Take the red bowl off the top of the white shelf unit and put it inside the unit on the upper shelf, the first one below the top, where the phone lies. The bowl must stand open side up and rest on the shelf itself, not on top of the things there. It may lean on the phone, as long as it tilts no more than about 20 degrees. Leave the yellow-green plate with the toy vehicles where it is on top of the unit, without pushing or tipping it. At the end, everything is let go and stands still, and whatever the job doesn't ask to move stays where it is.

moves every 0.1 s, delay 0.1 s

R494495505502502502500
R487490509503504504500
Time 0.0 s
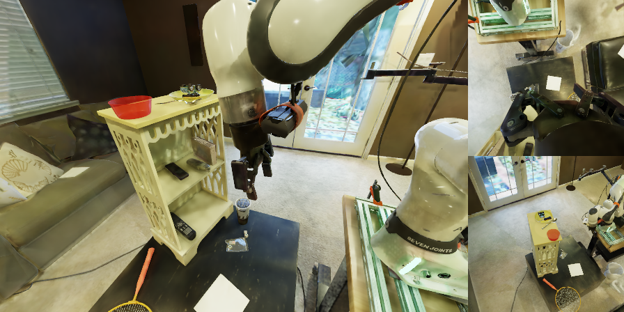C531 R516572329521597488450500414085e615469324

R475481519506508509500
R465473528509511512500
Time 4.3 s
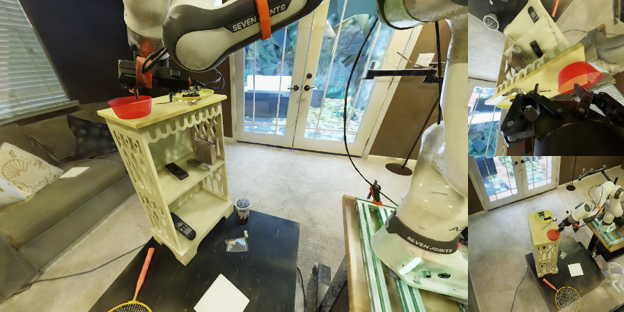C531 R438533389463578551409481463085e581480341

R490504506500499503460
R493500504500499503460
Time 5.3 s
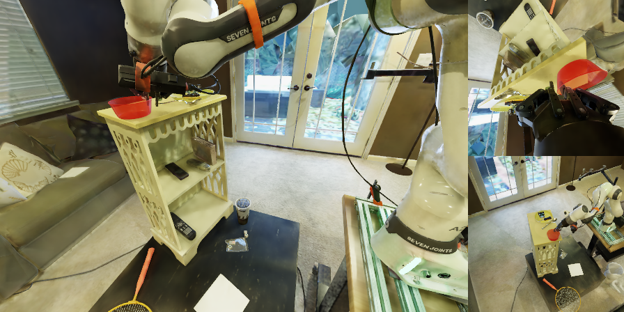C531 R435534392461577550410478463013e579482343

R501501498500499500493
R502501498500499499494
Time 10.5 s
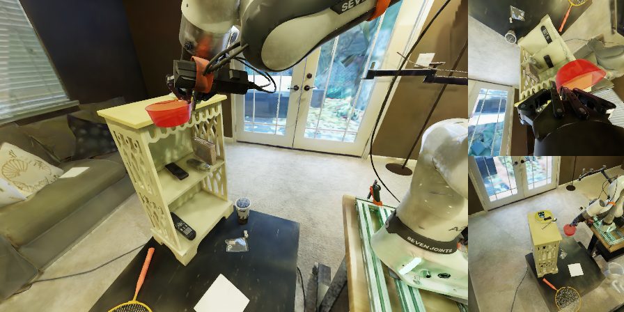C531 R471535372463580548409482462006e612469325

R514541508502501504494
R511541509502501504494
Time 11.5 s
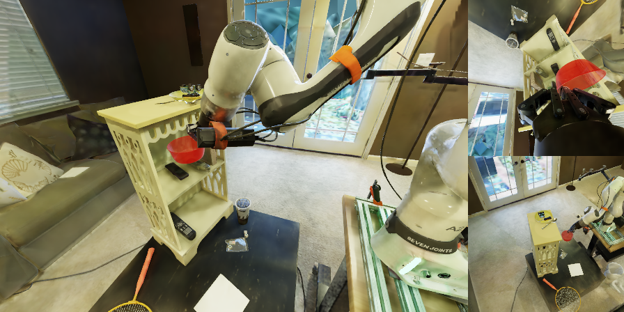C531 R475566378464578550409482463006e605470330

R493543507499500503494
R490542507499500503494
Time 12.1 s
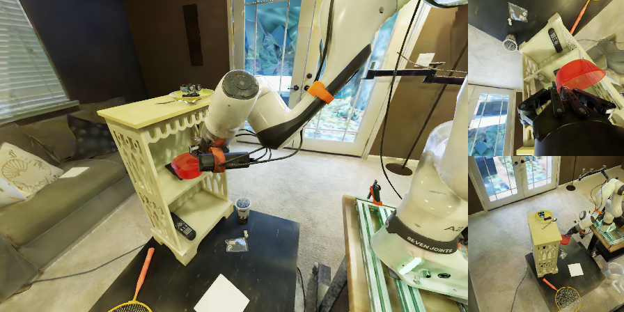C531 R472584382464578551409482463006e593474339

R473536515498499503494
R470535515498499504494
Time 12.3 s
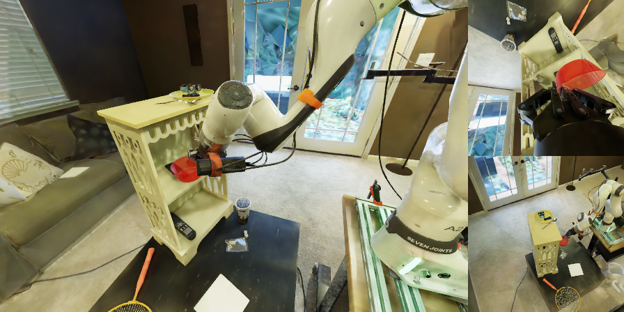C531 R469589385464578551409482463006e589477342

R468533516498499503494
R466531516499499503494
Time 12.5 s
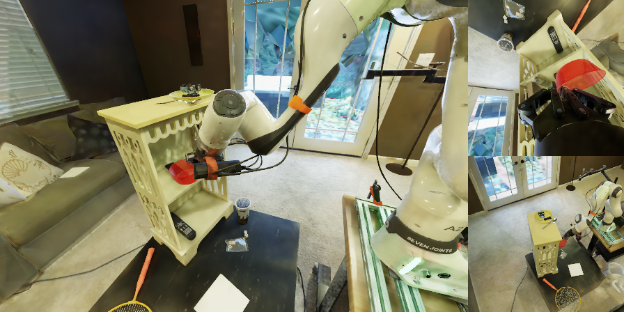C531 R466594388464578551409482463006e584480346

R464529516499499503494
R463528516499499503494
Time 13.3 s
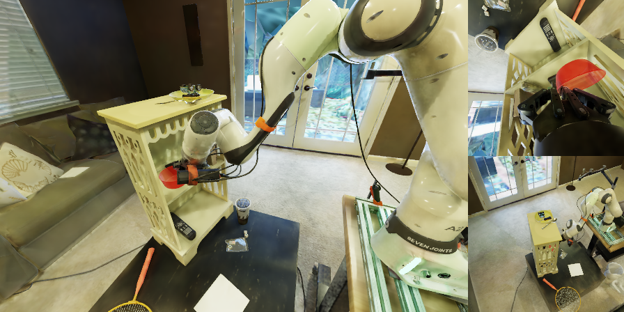C531 R448609399463579549409479465006e568495357

R481517507502497501494
R484515506502497501494
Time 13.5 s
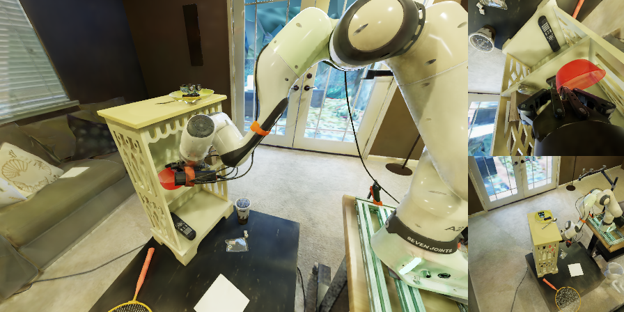C531 R446611400463579549409479465006e566499359

R487511503502497500494
R489510501502497500494
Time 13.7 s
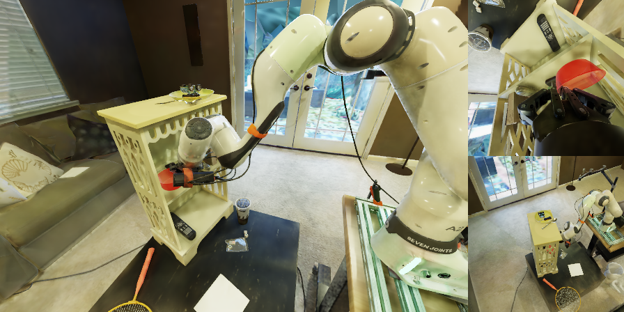C531 R444613402463579549409479465006e564501359

R491510500502497500494
R493510500502498500494
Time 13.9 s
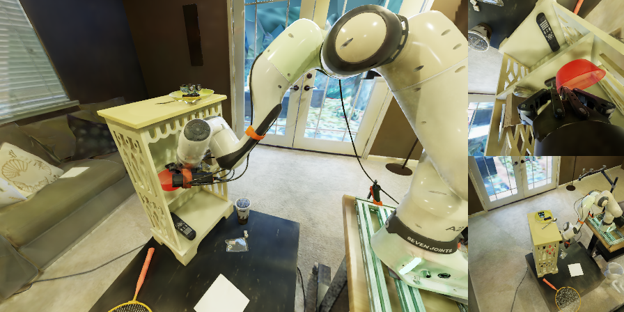C531 R442615402463579549409479465006e563503360

R494510500502498500494
R495508499502498500494
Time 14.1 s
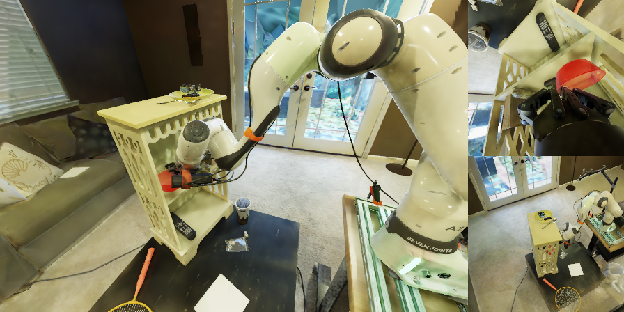C531 R442616403463579549409479465006e562504360

R496508499502497500494
R496508499503497500494
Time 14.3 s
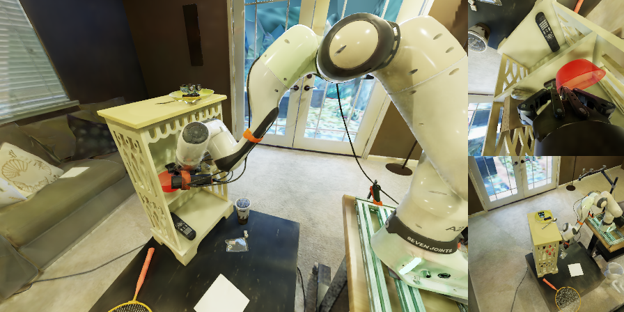C531 R441617403463579549409479465006e561505361

R497506498503497500494
R498505498502497500494
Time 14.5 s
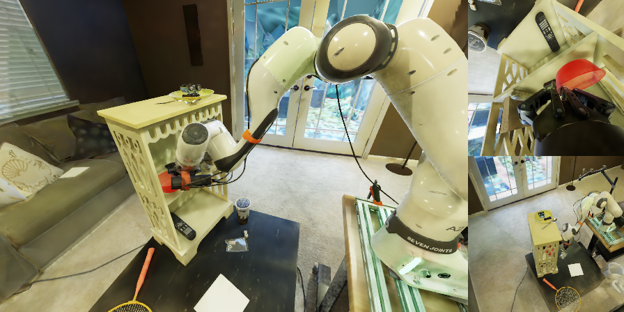C531 R441618403463579549409479465006e561506361

R498503497502498501494
R499502497502498501494
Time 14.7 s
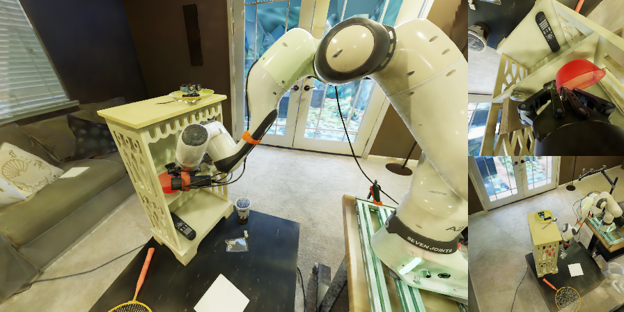C531 R440619403463579549409479465006e561506361

R499501497502498501494
R499501497502498501494
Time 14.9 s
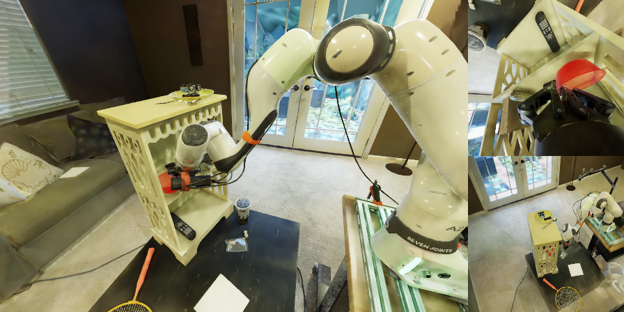C531 R440619403463579549409479465006e560506361

R499501497
R500501497
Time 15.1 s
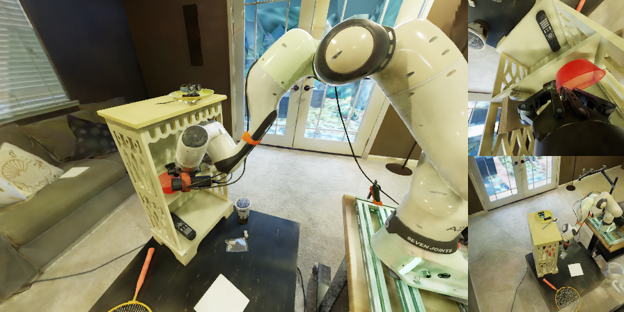C531 R440619403463578550409480463006e560506360

R500500498
R501500498
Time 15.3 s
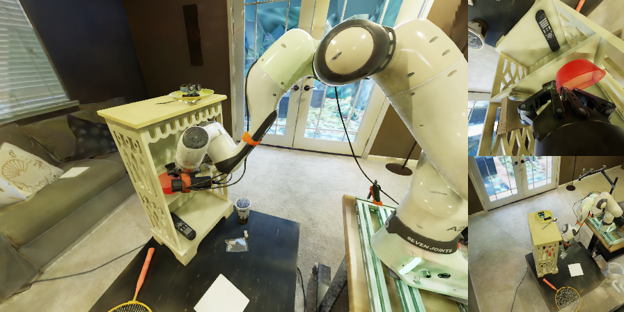C531 R440619403462578550410479463006e560507360

R502500499
R502500499
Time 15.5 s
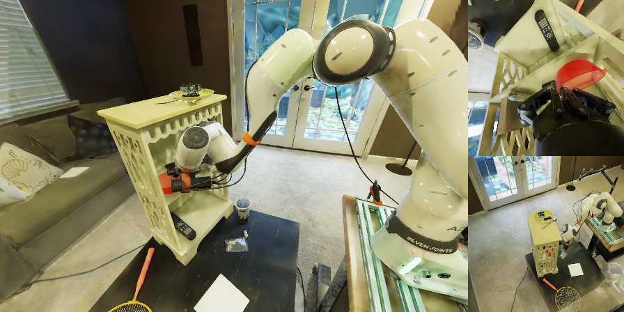C531 R440619403461578550410479463006e560507360

R502500499
R502500499
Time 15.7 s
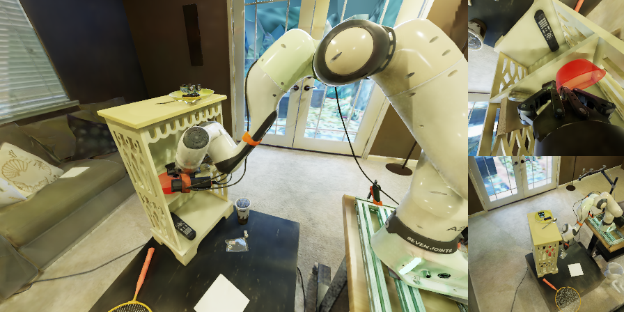C531 R440619403461578550410479463006e560506360

R502500499
R502500499
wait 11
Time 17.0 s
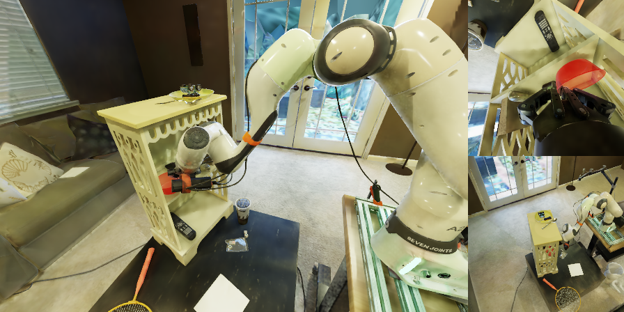C531 R440619402461578550410479463006e560506360

hold
hold
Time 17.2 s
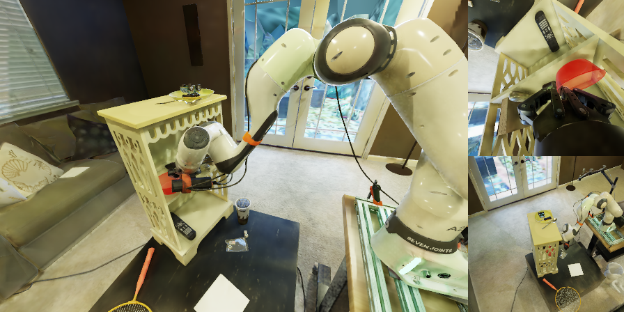C531 R440619402461578550410479463006e560506360

hold
R500500501500500500530
R500499501500500500530
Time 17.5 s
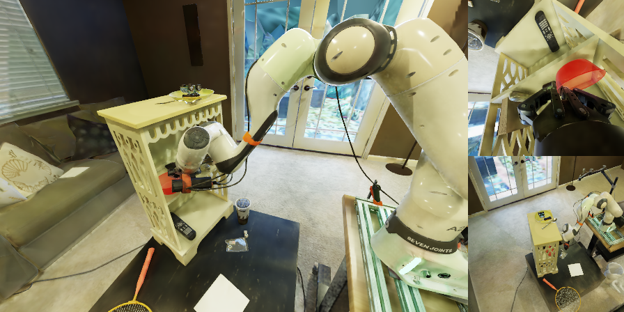C531 R440619402461578550410479463007e560506360

R500499501500500500529
R500498501500500500520
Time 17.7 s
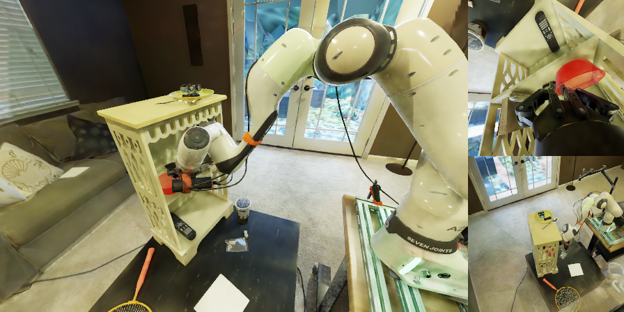C531 R440619402461578549410479463021e560506360

R503491498500500500511
R505485495
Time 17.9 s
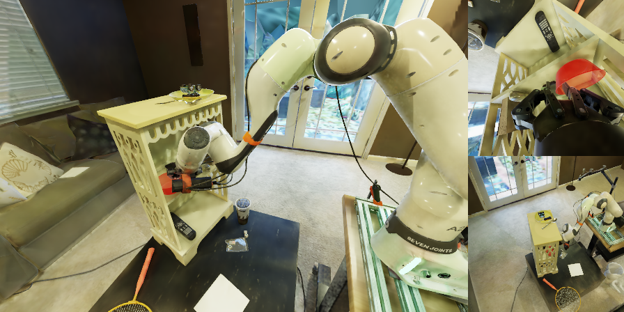C531 R440619402461578550410479463036e560506360

R512472488
R518462481
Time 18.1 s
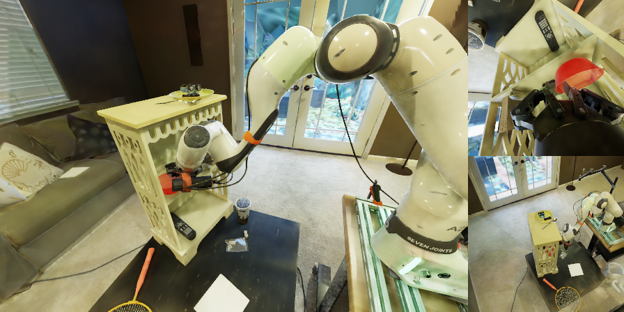C531 R441617402461578550410479463037e561504359

R528456472
R537454465
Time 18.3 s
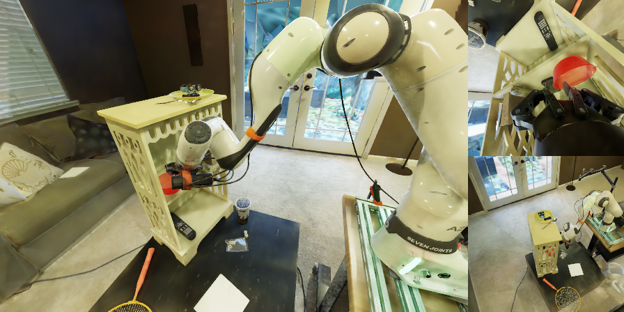C531 R442612400460577550410478462037e563501357

R542458463
R544462463500502498500
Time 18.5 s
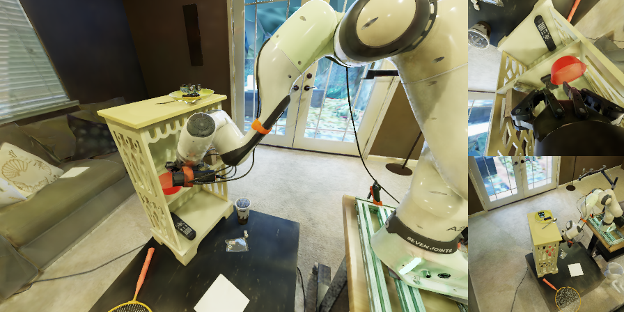C531 R445605395459577549411478461037e568494355

R540470470500503498500
R534476476500503498500
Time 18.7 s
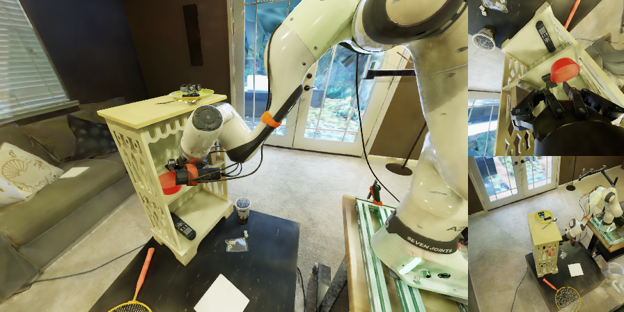C531 R450600389459577549411478460037e573489351

R524485486500503498500
R515492494500503498500
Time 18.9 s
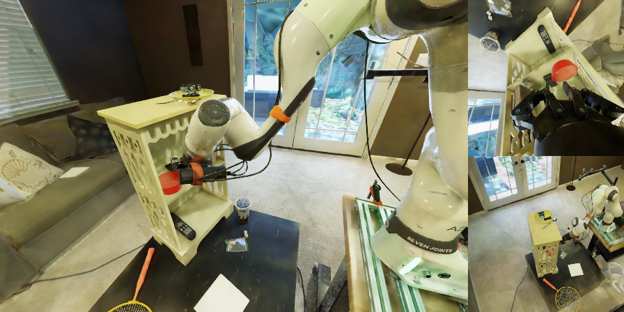C531 R455596385459577548411478460037e577485348

R508497498500504499500
R503499500500503499500
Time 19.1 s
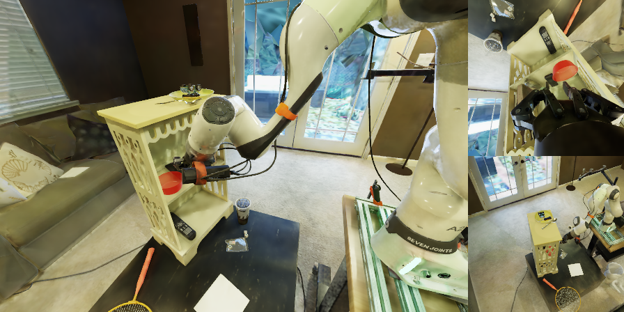C531 R457595384459577549411478460037e579483347

R501500501500503499500
R499499502500503499500
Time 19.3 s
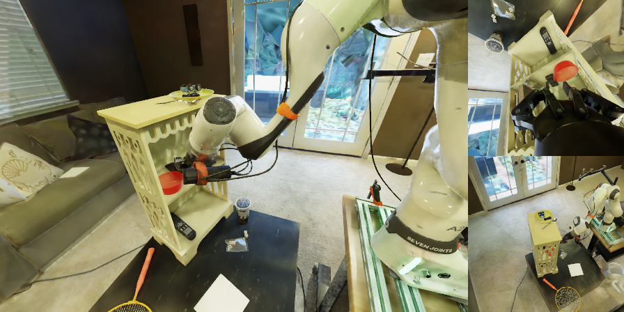C531 R458595384460578549411478460037e579483347

R499498501
R497498500
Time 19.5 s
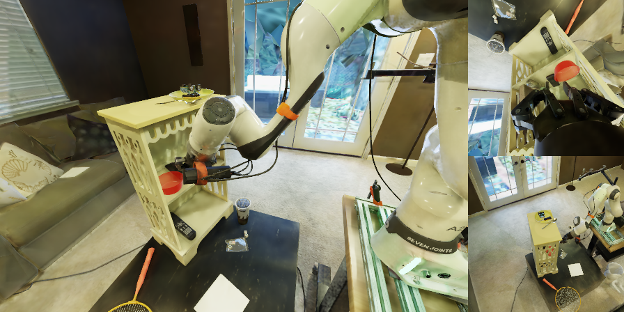C531 R458596384461578549410479462037e579483347

R497497500
R496498500
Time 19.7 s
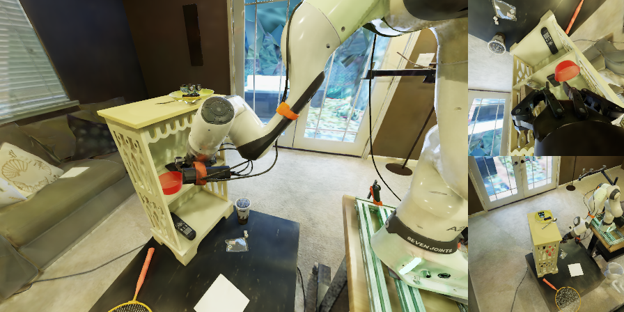C531 R458595384462578549409479463037e579482347

R497499501
R497500501
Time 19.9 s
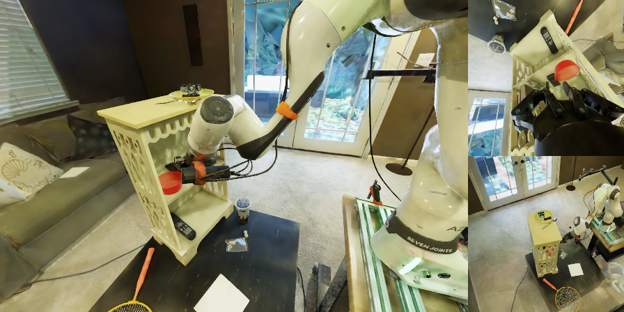C531 R458595384462578550409479463037e579482346

R498501500
hold
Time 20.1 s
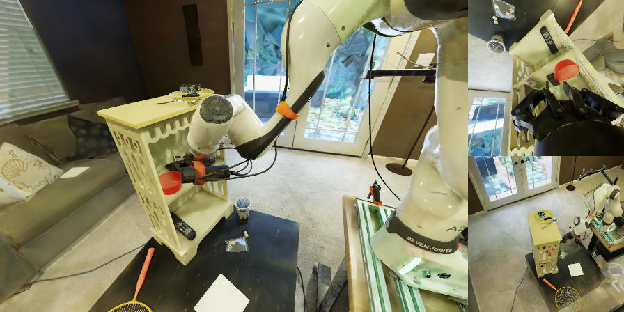C531 R458595384461578550409479463037e579482346

R499502500
R499502500
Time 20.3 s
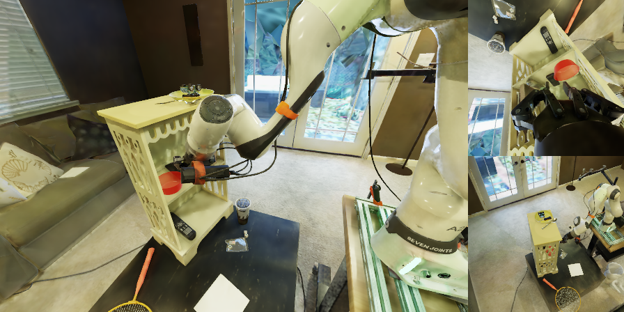C531 R458595384461578550410479463037e579482346

R499502501
R499502501
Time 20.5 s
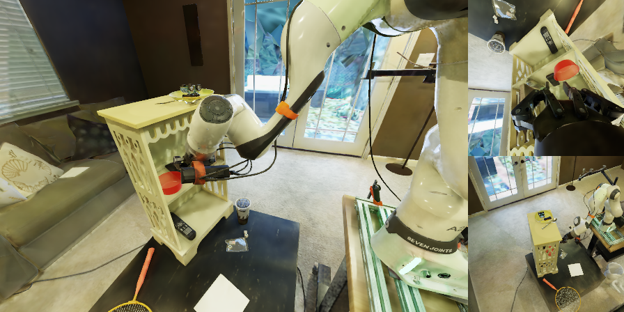C531 R458595384462578550410479463037e579482346

R499502501
R499502501
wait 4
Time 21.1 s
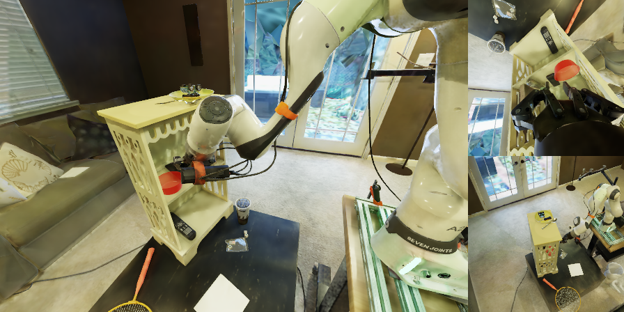C531 R458595385462578550410479463037e579483347

hold
hold
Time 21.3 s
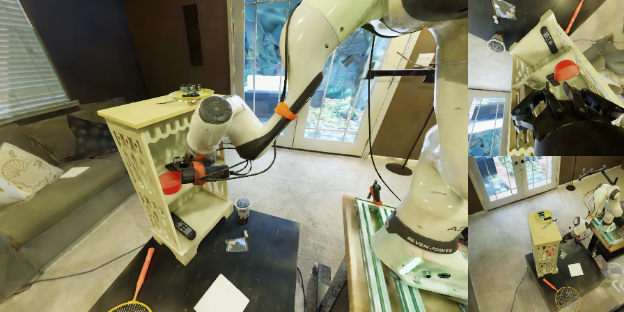C531 R457595385462578550410479463037e579483347

hold
hold
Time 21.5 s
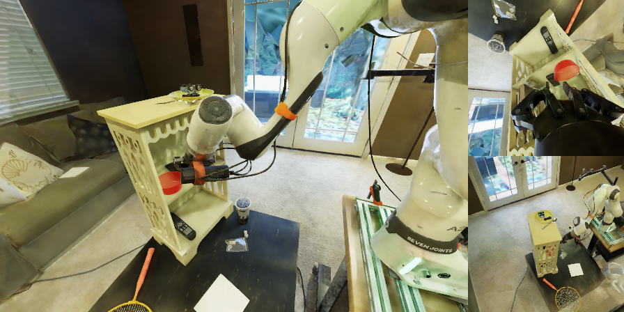C531 R457595385462578550410479463037e579483347

hold
hold
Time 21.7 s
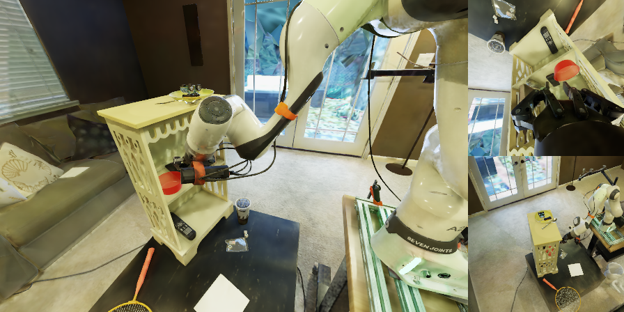C531 R457595385462578550410479463037e579483347

hold
hold
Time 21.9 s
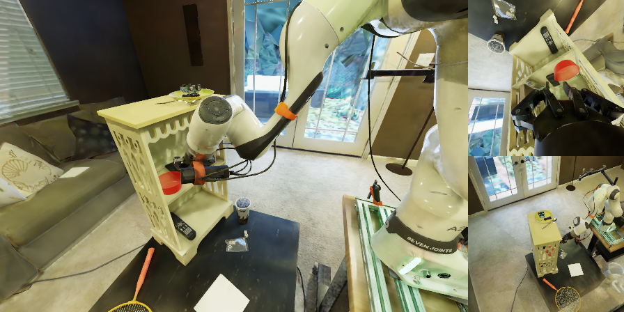C531 R457595385462578550410479463037e579483347

hold
hold
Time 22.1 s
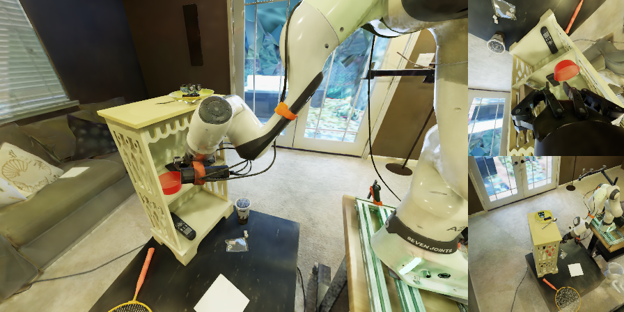C531 R457595385462578550410479463037e579483347

hold
hold
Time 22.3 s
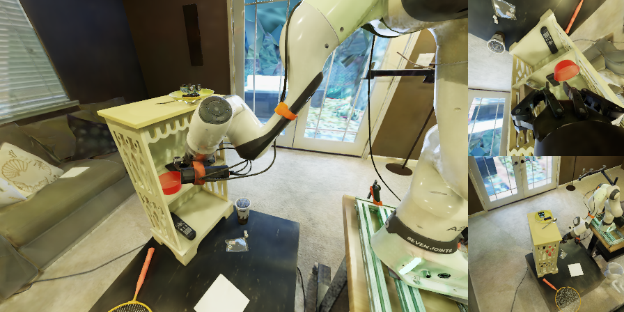C531 R457595385462578550410479463037e579483347

done
